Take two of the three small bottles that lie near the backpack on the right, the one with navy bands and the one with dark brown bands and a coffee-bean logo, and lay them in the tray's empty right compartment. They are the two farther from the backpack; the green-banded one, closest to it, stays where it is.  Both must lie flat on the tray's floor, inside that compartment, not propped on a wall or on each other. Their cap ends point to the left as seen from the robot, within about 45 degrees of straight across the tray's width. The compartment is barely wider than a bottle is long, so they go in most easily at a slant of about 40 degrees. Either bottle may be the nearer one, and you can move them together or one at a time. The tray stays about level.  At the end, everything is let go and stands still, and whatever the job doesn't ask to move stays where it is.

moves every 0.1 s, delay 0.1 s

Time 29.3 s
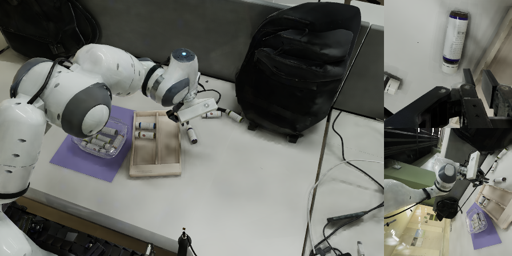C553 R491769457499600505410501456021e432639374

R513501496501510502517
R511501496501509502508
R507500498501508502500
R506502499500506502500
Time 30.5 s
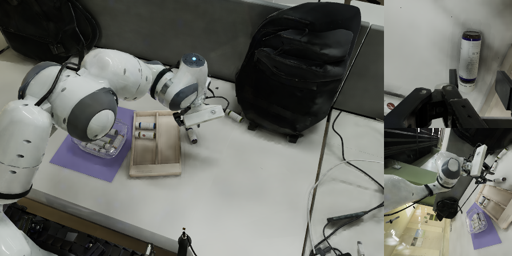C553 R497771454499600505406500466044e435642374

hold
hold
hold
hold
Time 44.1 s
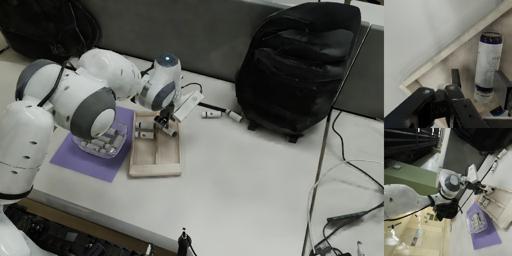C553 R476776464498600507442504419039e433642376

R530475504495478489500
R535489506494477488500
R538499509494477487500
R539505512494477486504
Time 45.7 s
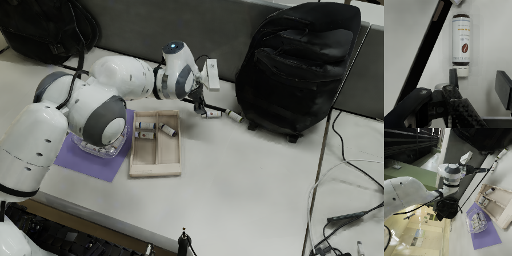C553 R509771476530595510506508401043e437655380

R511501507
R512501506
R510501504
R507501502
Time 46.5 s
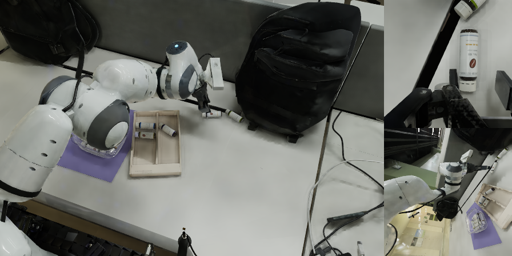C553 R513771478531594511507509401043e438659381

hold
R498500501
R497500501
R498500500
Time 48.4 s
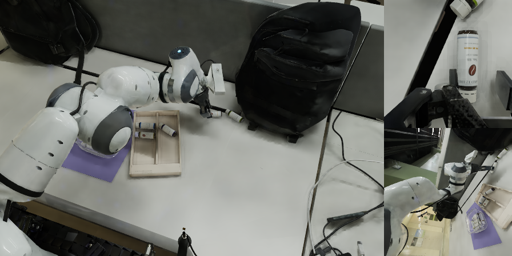C553 R515779478531595508506507400043e438667383

R508510506
R507508505
R507509505
R507509505
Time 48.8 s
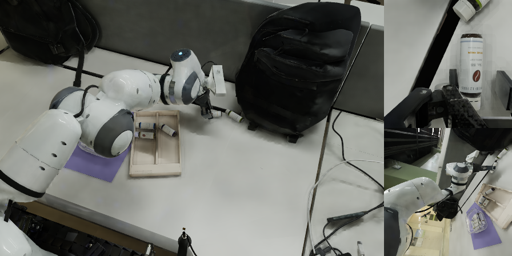C553 R516782479532594509507507400043e439671383

R506509504
R505507503
R504504503
R504502503
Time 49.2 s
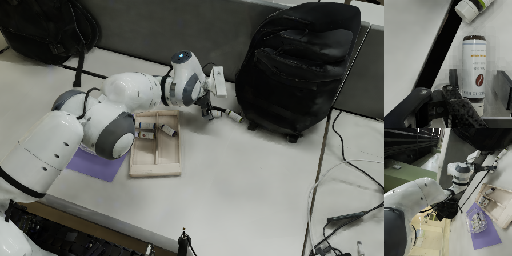C553 R517784480532594509507507400043e439673383

R504501502
R503501502
R502501501
R502501500
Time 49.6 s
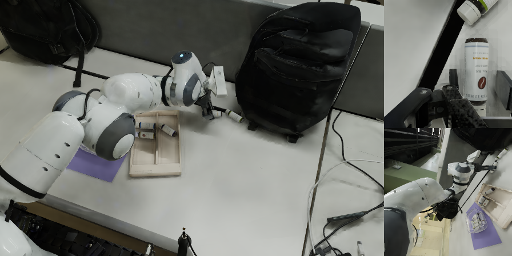C553 R518784480532594510507508401043e439674383

hold
hold
hold
hold
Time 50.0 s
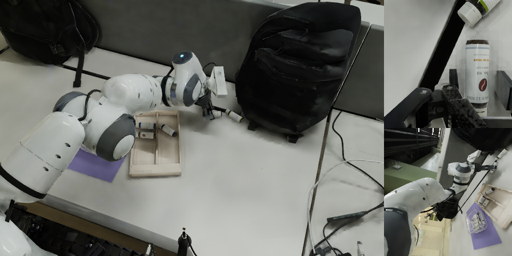C553 R518784480532594510507508401043e439675383

hold
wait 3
R499500500500500501460
R499500500500500501460
R499500500500500501460
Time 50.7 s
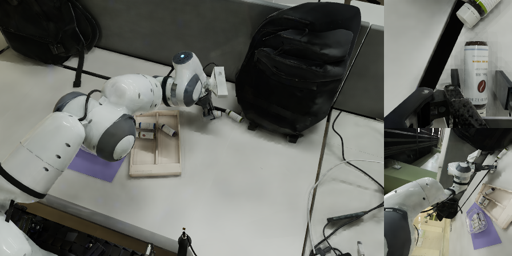C553 R518784480532594509507508401035e439675383

R499500501501500500470
R499500501501500500477
R499500501501500500478
R499500501501500500478
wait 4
R499490499
R498479497
R494460492500504500490
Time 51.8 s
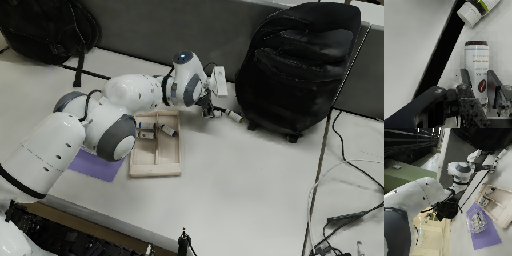C553 R518784481532594510507508401022e439674383

R490442486499507500490
R479444476498514501490
R468453465497521501490
R467470463495520502490
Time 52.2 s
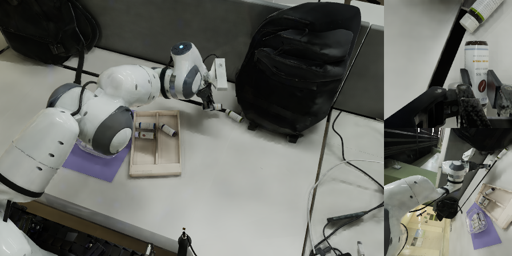C553 R517772481532594511501511401022e438665382

R462483457494522501490
R461490453494525501490
R471492459494521500490
R470491458495523500490
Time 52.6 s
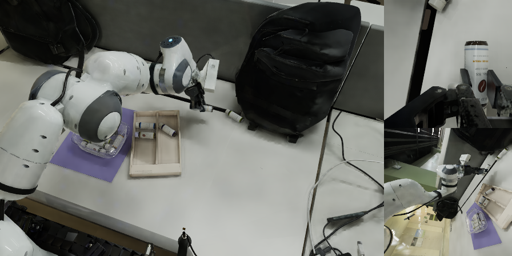C553 R507769474531595503482509402022e434653382

R468489457495526500490
R464488453495529500490
R461487452495531500490
R459486451495531500490
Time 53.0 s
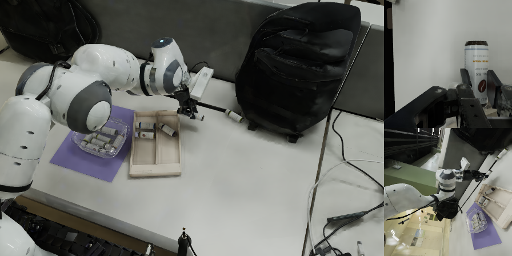C553 R498770465529596493461505408022e429647382

R459486451495531499490
R470486459495524499490
R470488459496523499490
R471490460496522499490
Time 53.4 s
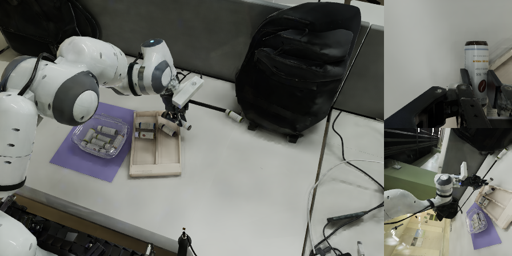C553 R487769456525596484440502420022e424641381

R472491460496521499490
R475495464496517498490
R479497469497512498490
R483498473497509498490
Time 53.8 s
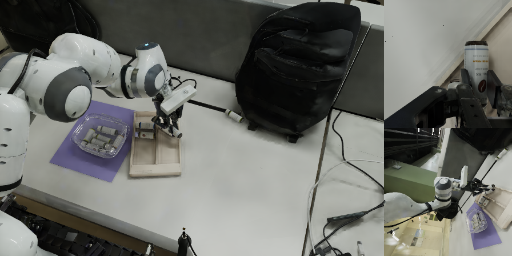C553 R480771449521595478428500431022e421637380

R487498477498507498490
R490497481499506498490
R494494485500505497490
R497495489501504497490
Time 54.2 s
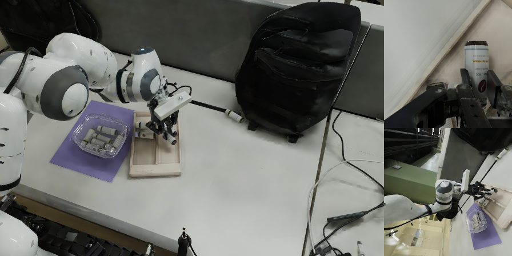C553 R475774444519595475425497434022e420636380

R499496491501504497490
R500498492501503497490
R501499492501503497490
R502499493500503497490
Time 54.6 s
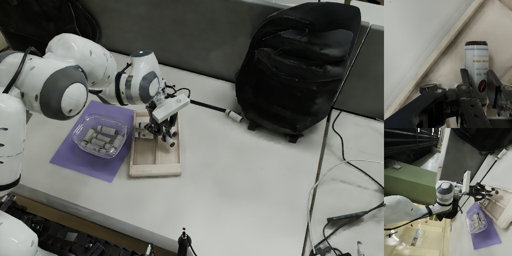C553 R474775443519595475425498434022e419636380

R503497494500503497490
R503496496500503497490
R504495496500503497490
R504495496500503497490
R504495496500503497490
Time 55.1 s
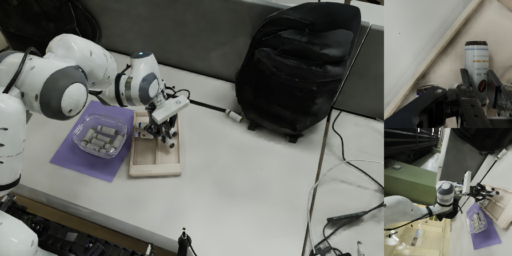C553 R474776442519595475425497434022e419636380

R503496497501503497490
R501496498
R499497498
R499497498
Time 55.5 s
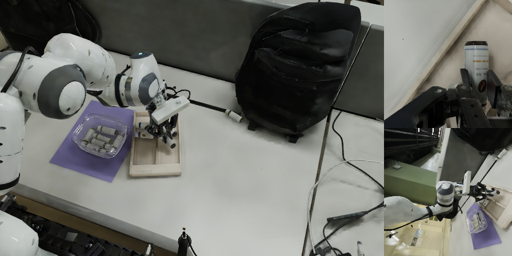C553 R475775442520595475423500436022e418636380

R499497498
R500497499
R500498499
hold
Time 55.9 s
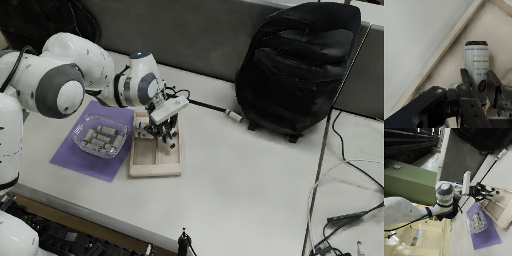C553 R475774442521595475423500437022e418635380

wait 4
R502504501
R502507502
R503509502
R503512502
R504515503
R504515503
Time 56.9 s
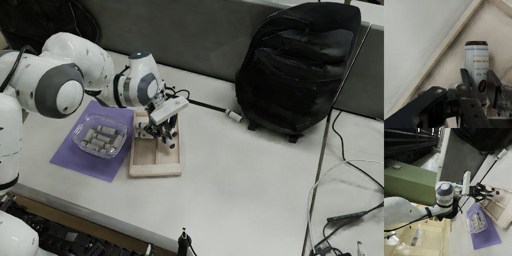C553 R474775441521595475423500437022e418635379

R504516503
R505517504
R505516504
R505516505
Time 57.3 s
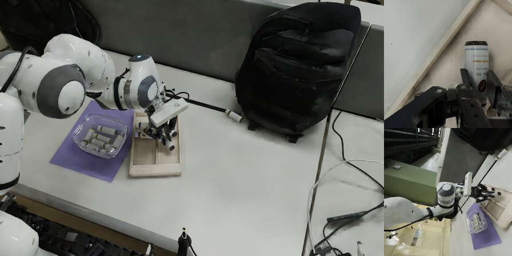C553 R474777441520595475423500436022e418636380

R506516505
R506515505499498500490
R506514505499496499490
R506513506500492499490
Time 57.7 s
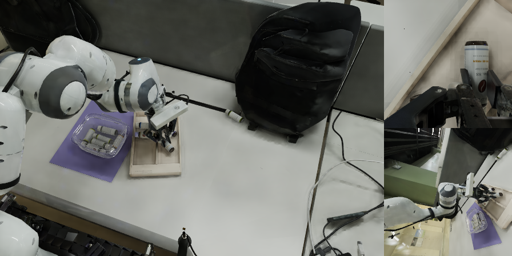C553 R474780440520595475423500436022e418637381

R506512506500488499490
R505511504500484500490
R503509502499482501490
R502508500499484501490
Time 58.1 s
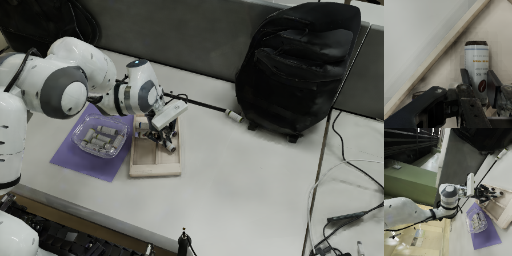C553 R475781442524595478430501429022e419638381

R502506500499487501490
R503505500499491501490
R503503500499494501490
R503503500499496501490
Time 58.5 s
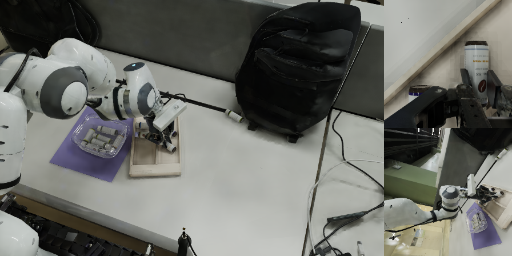C553 R474783442526595480437501422022e419638381

R503503499499496501490
R503503499499496501490
R503503500
R502502500
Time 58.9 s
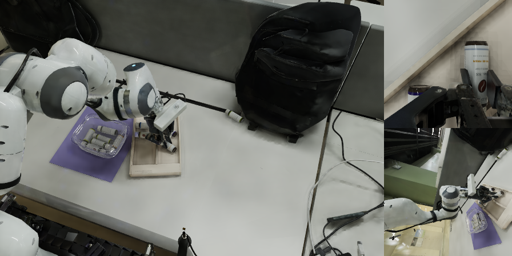C553 R475783441526594480439500421022e419638381

R501502501
R500502502
R499502502
R499502502
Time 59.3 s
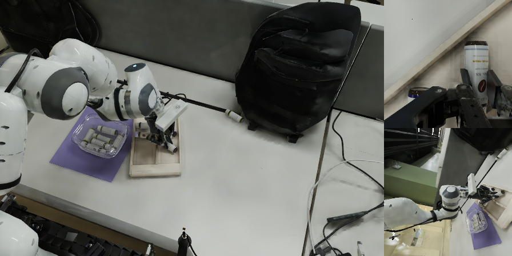C553 R475783441526595480440500420022e419638381

R500502502
R501501502
R501501501
R502500502
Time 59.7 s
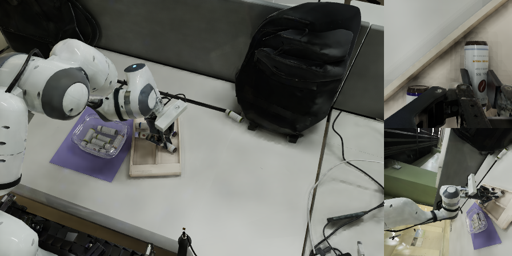C553 R475783441526595480440499420022e419638381

R501500502
R501500502
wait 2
R500500500500501500517
R500499500500501500517
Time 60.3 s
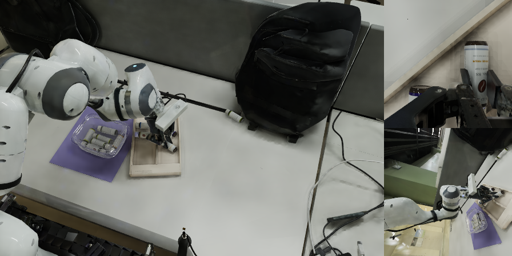C553 R475783442526595481440500420022e419638381

R500494499500501500517
R500488499500501500510
R499477498
R498466497
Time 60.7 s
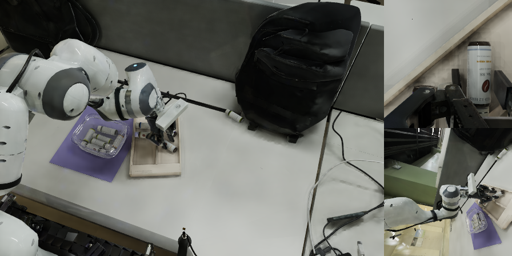C553 R476783442526595481440500420039e419638381

R497449495
R496436492
R494434489
R491437486
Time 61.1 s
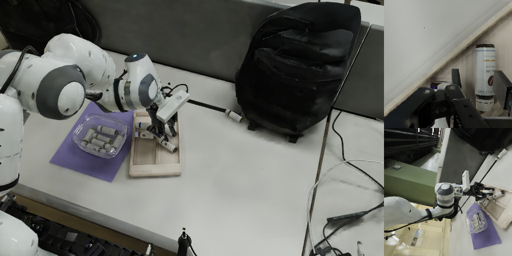C553 R478772445527595482440503420039e418633378

R488451484497500502500
R487464483497500503500
R487479483497500503500
R487489484498500503500
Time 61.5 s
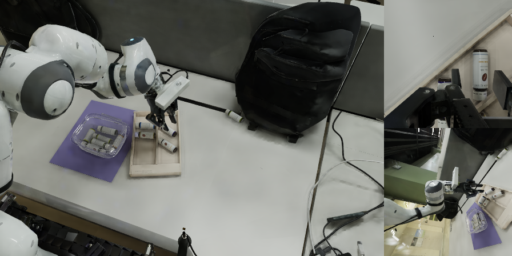C553 R478758445529594482440503420039e416626373

R488494485498501503500
R489495486498501503500
R489494487498501503500
R490494488498501503500
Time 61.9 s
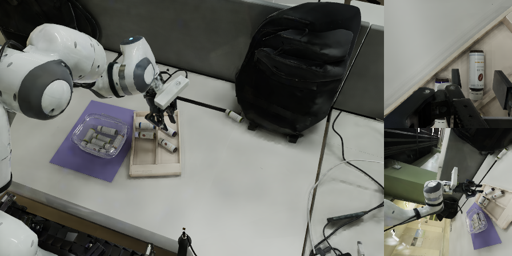C553 R478757444528594482440503420039e416625372

R491494489498500503500
R493494492
R496496495
R498498498
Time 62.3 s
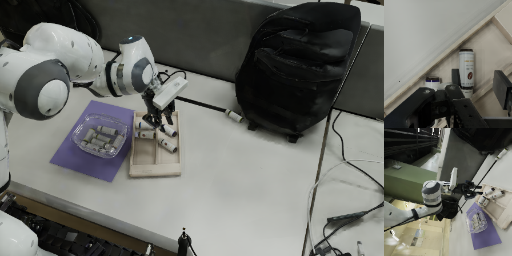C553 R476756442526595480440500420039e415623370

hold
R501502501
R501502502
R502502502
R502502502
R502502502
R501502502
R501502502
R501502502
R501502502
R501502502
R501502502
R502502502
R502501503
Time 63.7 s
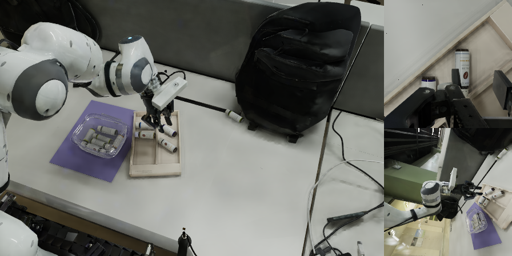C553 R475755441525595480440499420039e415622369

R502500503
R501500502
hold
hold
